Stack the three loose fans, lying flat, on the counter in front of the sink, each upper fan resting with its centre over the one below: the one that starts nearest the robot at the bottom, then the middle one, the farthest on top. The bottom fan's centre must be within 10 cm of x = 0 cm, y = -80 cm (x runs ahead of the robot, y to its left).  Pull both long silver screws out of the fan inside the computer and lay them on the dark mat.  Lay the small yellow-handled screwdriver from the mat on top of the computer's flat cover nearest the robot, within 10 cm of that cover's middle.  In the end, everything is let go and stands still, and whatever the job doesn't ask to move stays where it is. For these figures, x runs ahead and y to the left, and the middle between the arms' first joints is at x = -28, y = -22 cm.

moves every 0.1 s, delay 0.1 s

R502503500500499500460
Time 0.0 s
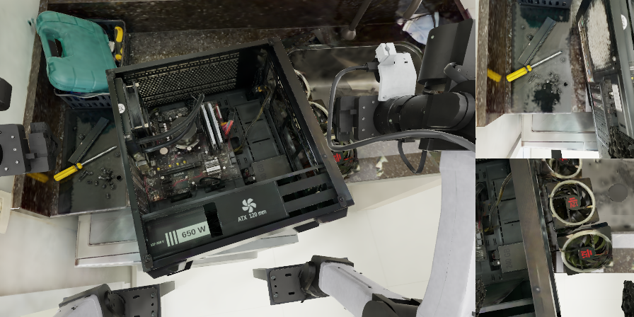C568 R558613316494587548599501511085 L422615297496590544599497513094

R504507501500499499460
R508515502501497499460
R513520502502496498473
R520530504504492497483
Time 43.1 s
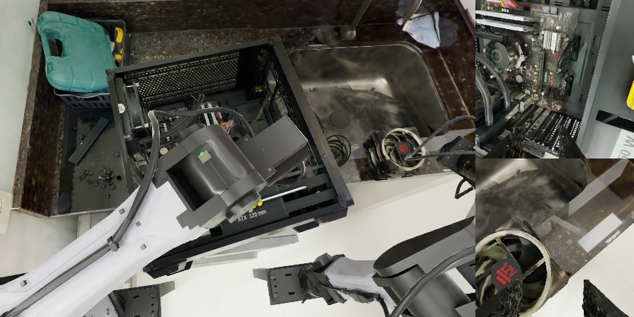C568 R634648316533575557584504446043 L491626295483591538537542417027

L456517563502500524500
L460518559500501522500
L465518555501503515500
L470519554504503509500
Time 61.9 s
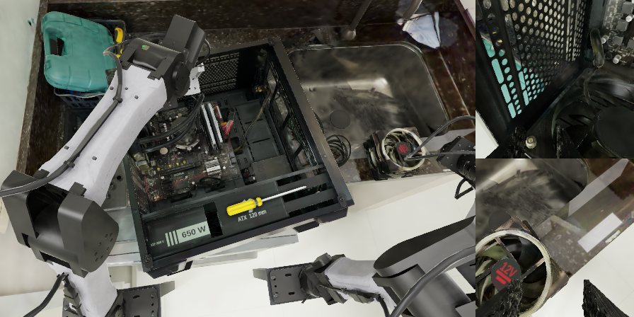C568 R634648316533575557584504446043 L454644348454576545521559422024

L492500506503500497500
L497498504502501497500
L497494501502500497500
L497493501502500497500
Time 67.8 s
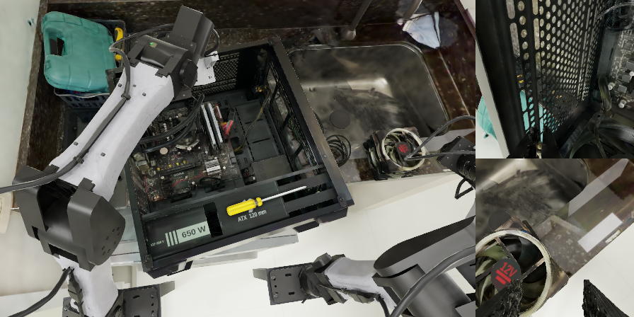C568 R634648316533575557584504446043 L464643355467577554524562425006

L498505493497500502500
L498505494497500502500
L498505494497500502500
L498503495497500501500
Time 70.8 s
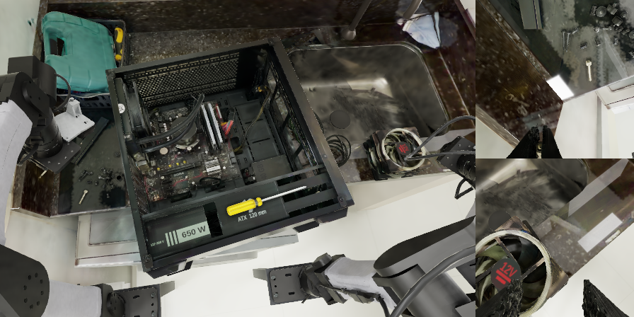C568 R634648316533575557584504446043 L410660301470595492585523453006

L492551498508484496500
L493542503508487497500
L495537506507491498500
L497533508506494498500
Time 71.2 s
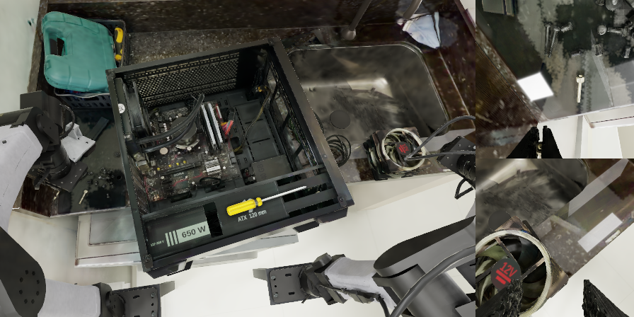C568 R634648316533575557584504446043 L408677297475596490592520467006

L498530508505496499500
L498526508505498499500
L498524508504499499500
L498516507504499499500
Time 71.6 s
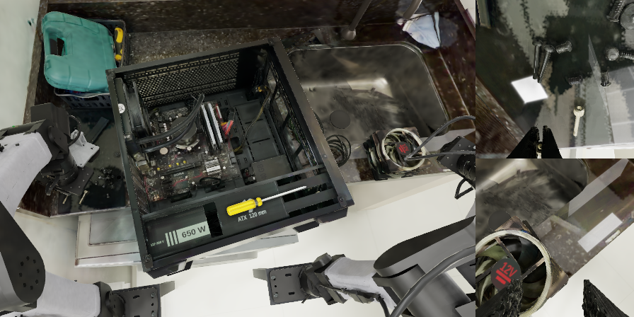C568 R634648316533575557584504446043 L408684298476597490593520469006

L498509507504499499500
L499503505503499499500
L499501504
L500501502
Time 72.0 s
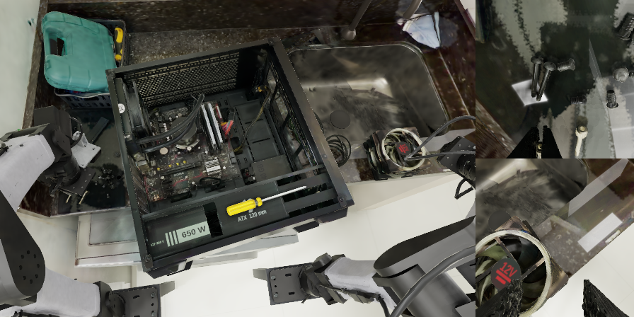C568 R634648316533575557584504446043 L408686299476597492593521470006

L500501502
L500501502
hold
hold
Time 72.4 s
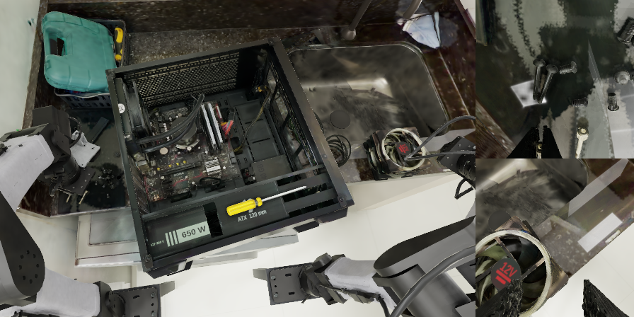C568 R634648316533575557584504446043 L408686299476597493593521471006

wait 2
L500502500
L500504500
L500503500
L500503499
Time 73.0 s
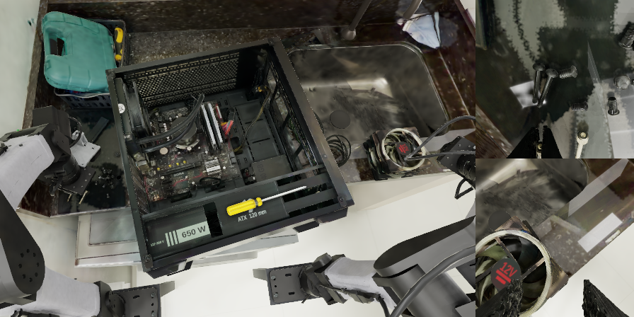C568 R634648316533575557584504446043 L408687300477597493594520471006

L500501499500501500514
L500501499500501500514
L500501499500501500509
hold
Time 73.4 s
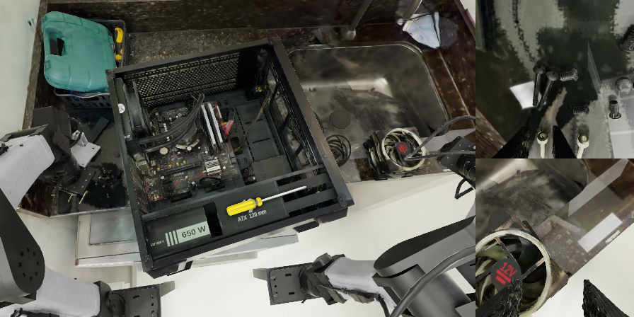C568 R634648316533575557584504446043 L408687300477597494594521471019

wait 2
L501493500
L502486500
L504471500
L505455501
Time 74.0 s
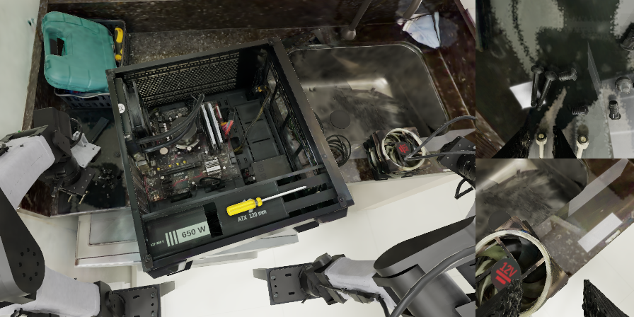C568 R634648316533575557584504446043 L408687299477597492594520471019

L506441503
L508434503
L509444497
L511457493
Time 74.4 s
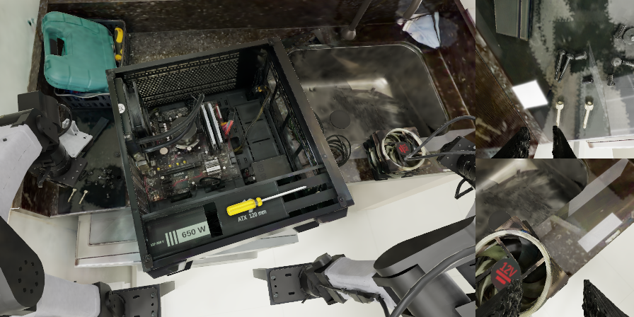C568 R634648316533575557584504446043 L408671302476597495593522471019

L510472491
L508480492
L507483495
L505483498
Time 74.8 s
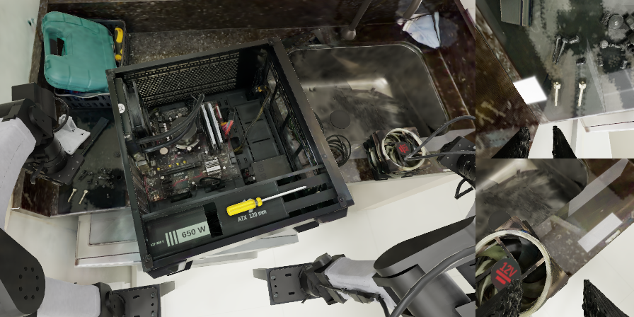C568 R634648316533575557584504446043 L409669300477597492594519470019

L505483500
L505483501
L504485501
L502490500
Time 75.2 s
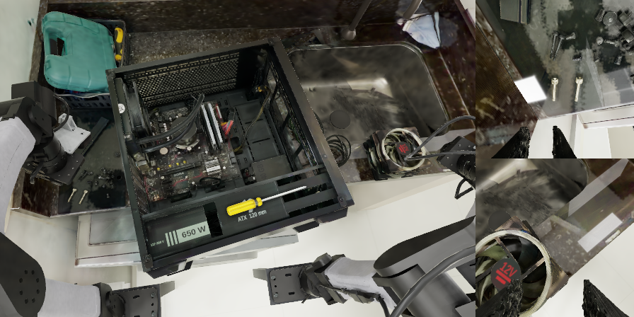C568 R634648316533575557584504446043 L410666300477597493593520471019

L501496499
hold
hold
hold
